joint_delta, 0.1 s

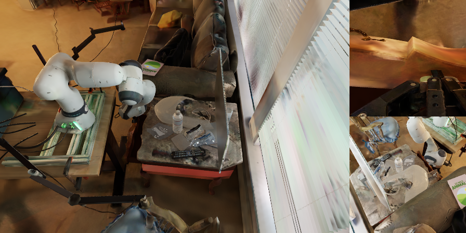R joints -4 87 23 -110 -117 153 129, 233 252 -153, -7 1 -100, 15 99 0, 0. Camera 508 -715 1112, 2 63 -78, 100 -3 0

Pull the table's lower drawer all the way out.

R511499483494567546443500
